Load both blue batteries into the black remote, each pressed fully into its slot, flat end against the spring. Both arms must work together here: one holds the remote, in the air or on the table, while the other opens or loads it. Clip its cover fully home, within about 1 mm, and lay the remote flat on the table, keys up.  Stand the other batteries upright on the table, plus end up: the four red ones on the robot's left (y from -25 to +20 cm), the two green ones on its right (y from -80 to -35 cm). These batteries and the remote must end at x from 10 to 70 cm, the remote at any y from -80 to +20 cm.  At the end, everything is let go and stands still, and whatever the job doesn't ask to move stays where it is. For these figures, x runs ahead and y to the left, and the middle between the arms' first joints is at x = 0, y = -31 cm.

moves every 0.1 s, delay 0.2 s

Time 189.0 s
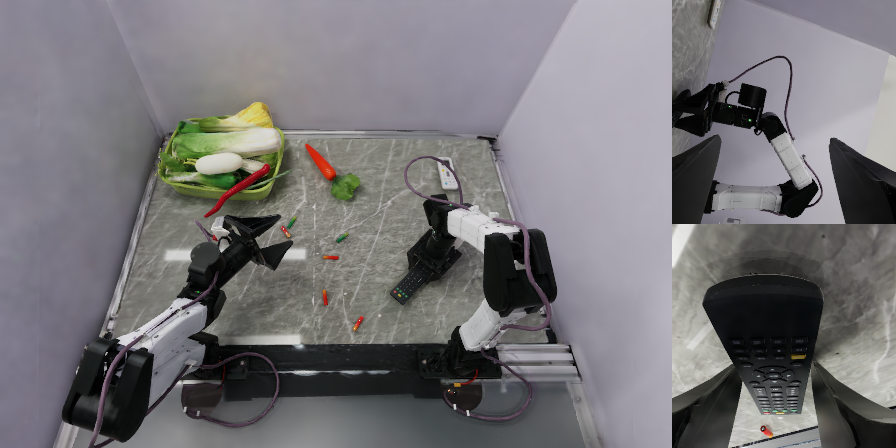C559 R571740357501600499571499430058 L475688364559502581477405520089

R500499501500500500508 L464508505494492501500
L473507504495494501500
R500491501 L476506502495495501500
R500484501 L474506504495495501500
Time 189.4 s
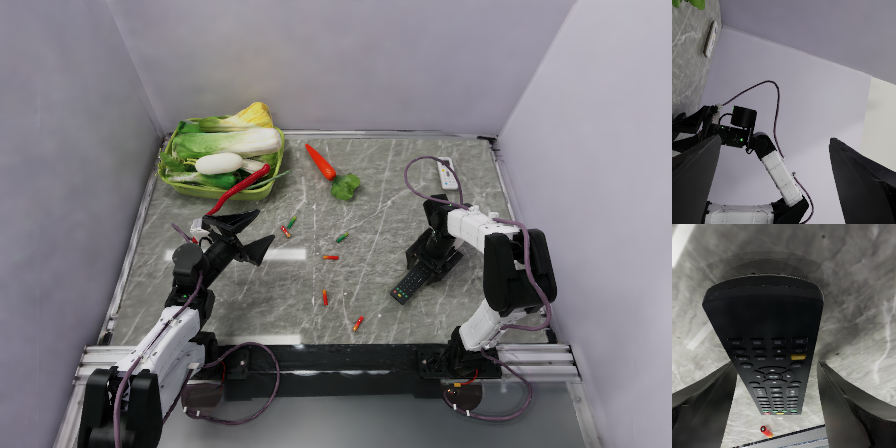C559 R571740357501600499571499430067 L463687366548503588474405518089

R499476502 L464503506496491502500
R499466502 L474501505497494502500
R499458502 L491500502
R486462497501495500500 L504498500499504502500
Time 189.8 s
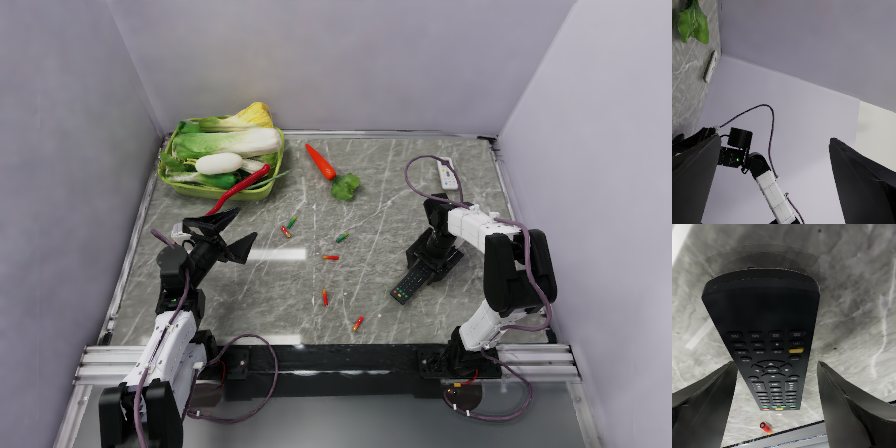C559 R571738357501600499571498430068 L454689367539506592472406519089

R473468491500489500500 L506496501500504502500
R464477486499486500500 L505495501501504502500
R460481485498484500484 L504493502502503502500
R459482487499485500484 L504493502502503501500
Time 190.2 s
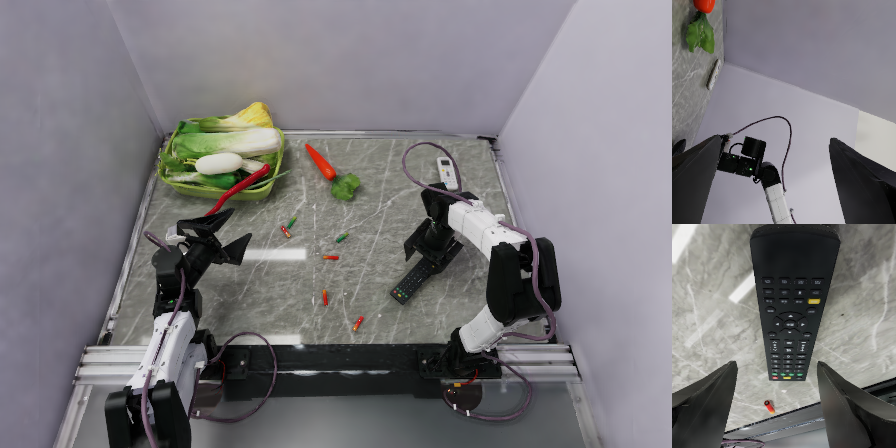C559 R564728356501600501577500437068 L452690367538509592472406521089

R462483490500486501488 L503493502
R460488490500486501485 L502495501
R459493488498485500486 L502497500
R461495489498486500490 L501497500
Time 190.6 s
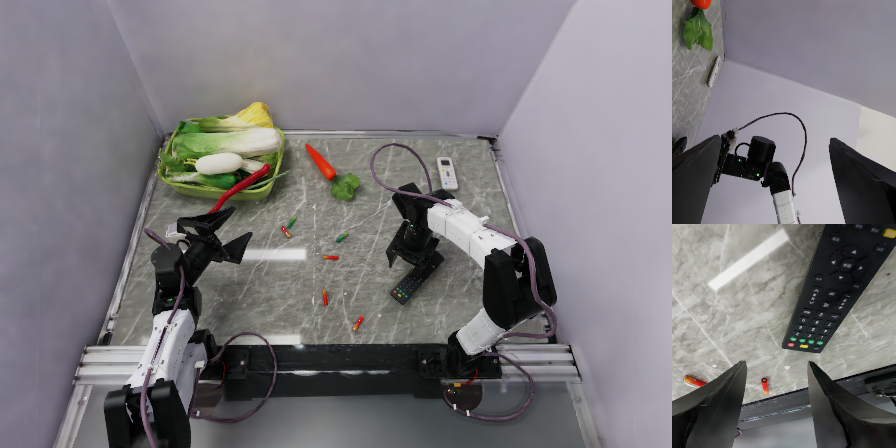C559 R553724353501600502586501449050 L452689367540508591473406520089

R458496489498485500500 L501496500
R458496490498485500500 L501497500
R460496491498486501500 L501497500
R458497490498485501500
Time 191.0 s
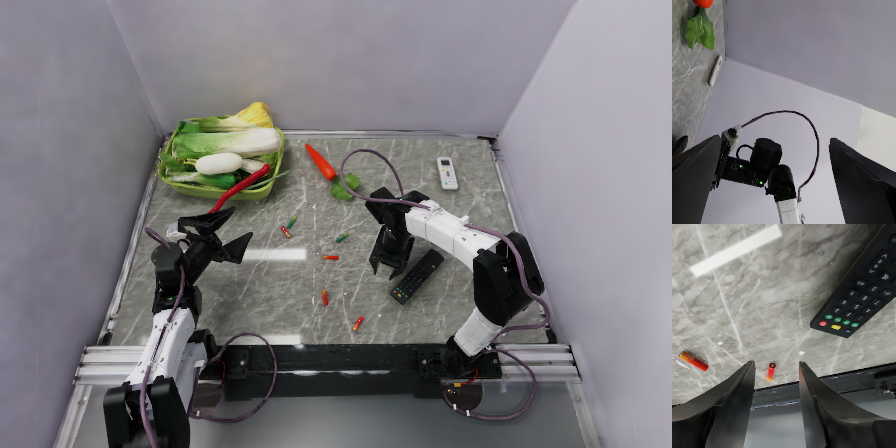C559 R539724350500600502594500466038 L453689368540508591473406520089

R458498488498484500500
R460497488498485501500
R458500488498483501500
R459502487498483500500
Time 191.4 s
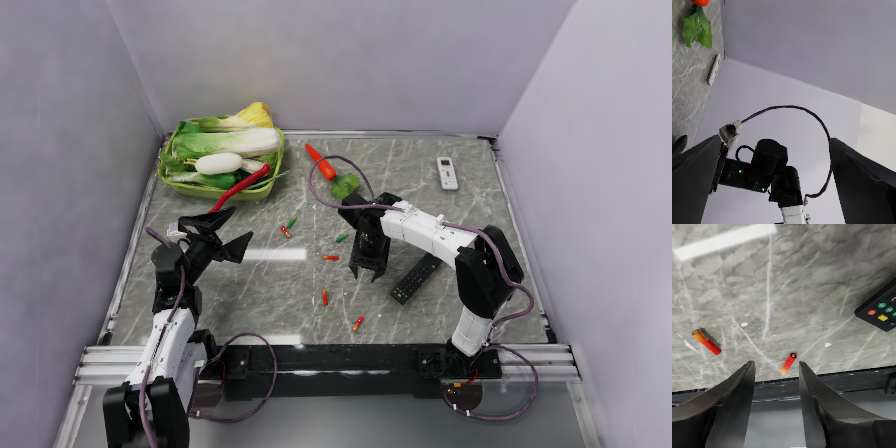C559 R528724348500600502598501479038 L453689367541508591473406520089

R460502488498483500500
R462505488498483500500
R468506489498485500500
R474506491498487500500
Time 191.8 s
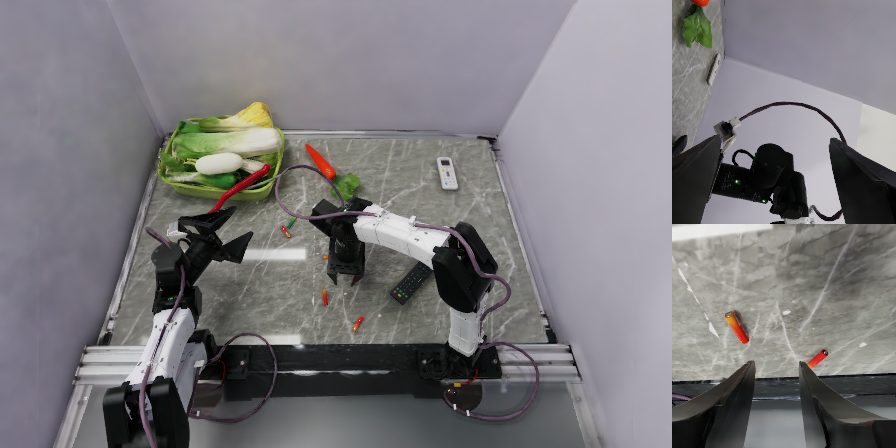C559 R513726344499600503600501497038 L453688367541508591473406520089

R478505492498488500500
R481504493498489500500
R486502495498492500500
R491503496498494500500
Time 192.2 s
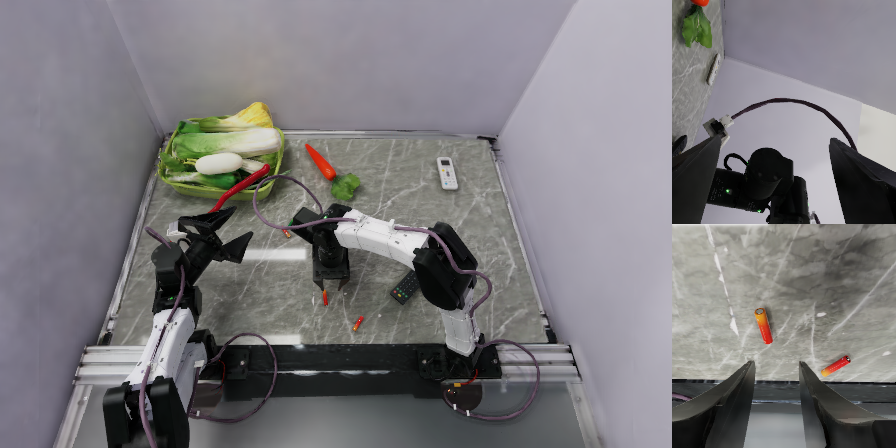C559 R506728342499600502600501506038 L453688367541508591474406520089

R495505496498496500500
R496507496498496500500
R496509497498496501500
R496511496498496500500
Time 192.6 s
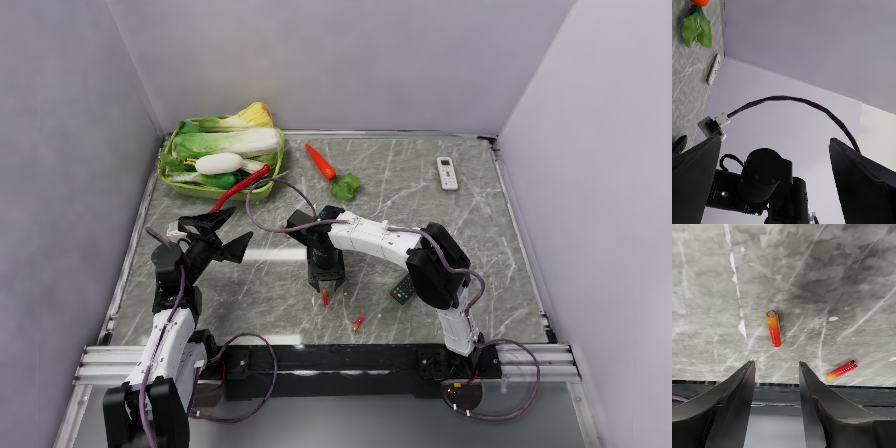C559 R505729342500600502600500509038 L453688367541508591474406520089

R496513496498497500500
R497511495498497500500
R498510494498497500500
R498507494498497500500
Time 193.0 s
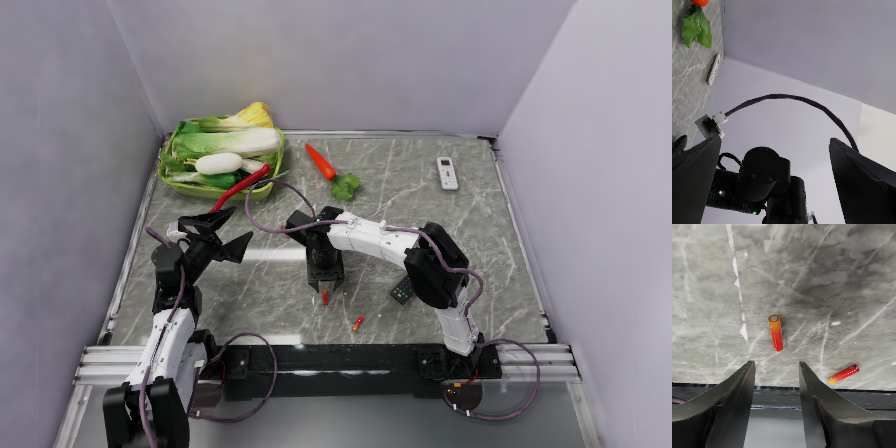C559 R504731342499600502600500509038 L453688367541508591474406520089

R498506495498497500500
R499505495498497500500
R499505495498497500500
R499505495497497500500
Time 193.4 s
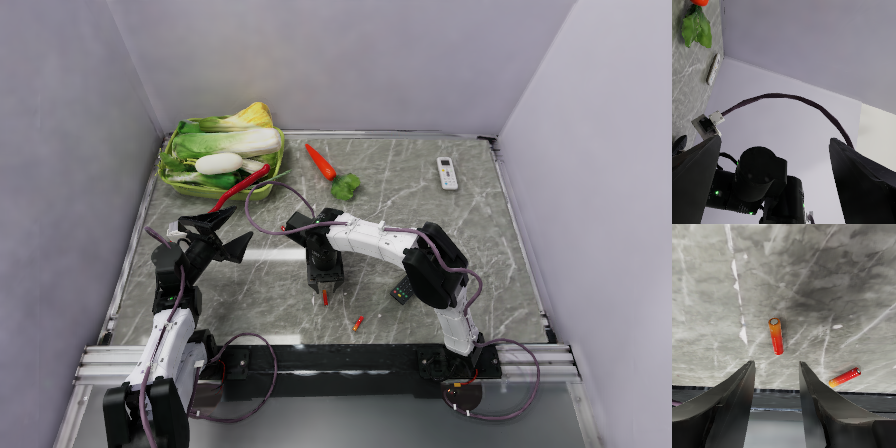C559 R504731342499600502600501510038 L453688367541507591473406520089

R499504496498498500500
R499502498
R499500499
hold
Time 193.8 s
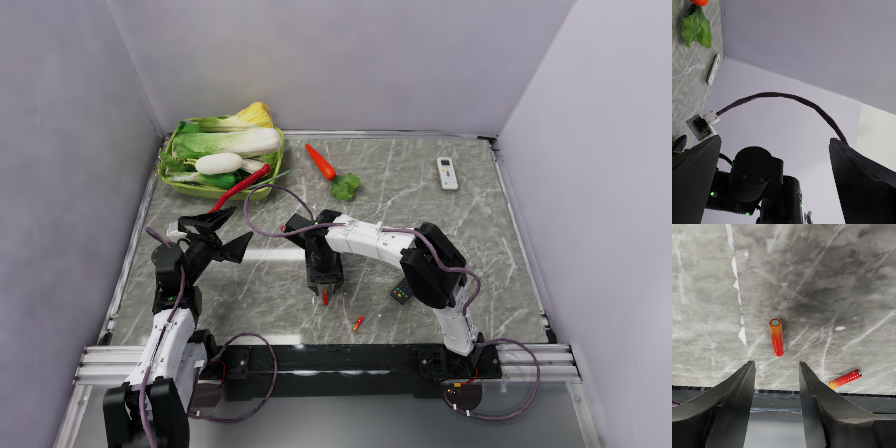C559 R504733341500600500599500512038 L453688367541507591473406520089

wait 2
R500505500500499500500
R500510499
R501512499500498500500
R500513499
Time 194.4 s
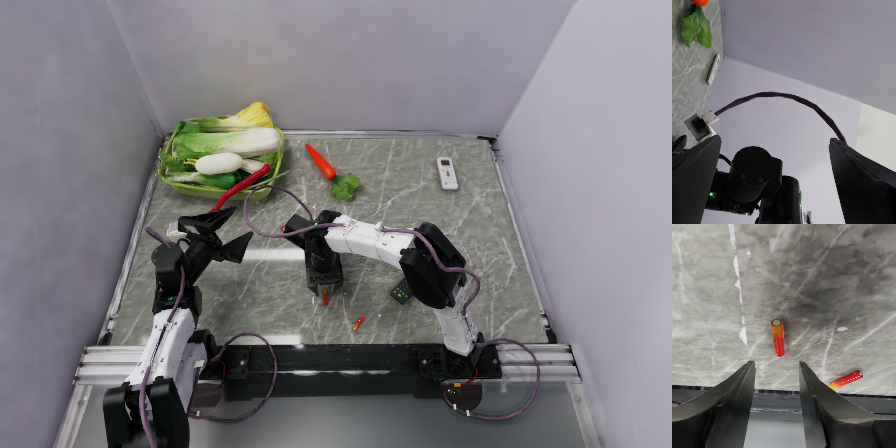C559 R504733341499600500599501512038 L453688367541507591473406520090

R499512500500498500500
R498511501
R499508501
R499508500
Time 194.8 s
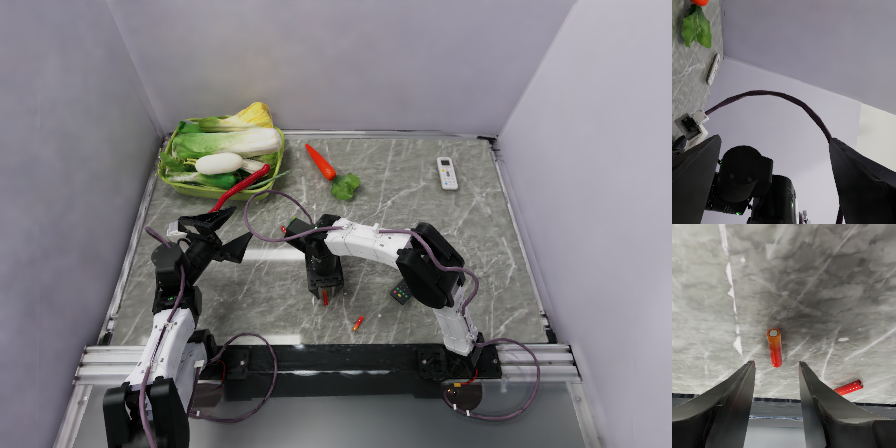C559 R504737341499600500599501514038 L453688367541507591473406520090

R499509500
R499508500
R500507500
R500504501
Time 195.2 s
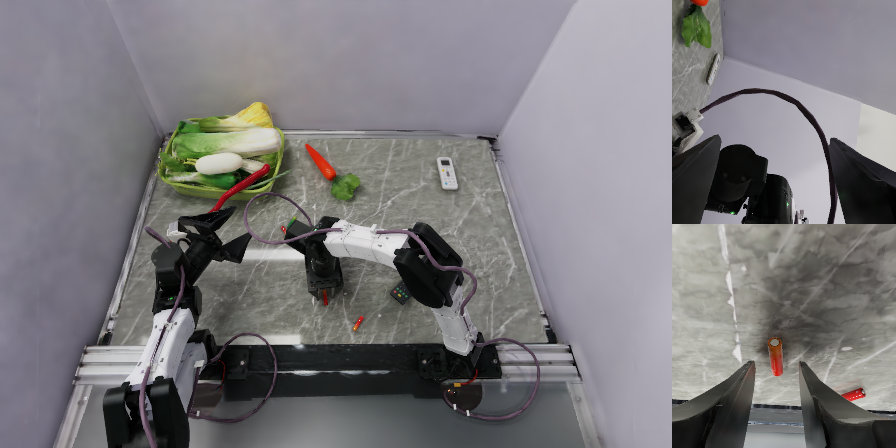C559 R504739341499600500599501515038 L453688367541507591473406520090

R500502501
hold
hold
R500502500
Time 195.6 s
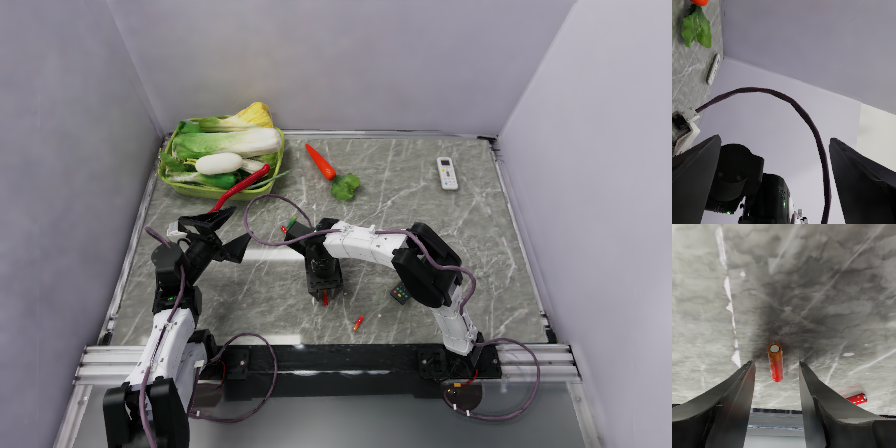C559 R504740341499600500599501515038 L453688367541507591473406520090

R500503500
R500503500
hold
R501501500500500500462
R501500500500500500462
R500500500500500500475
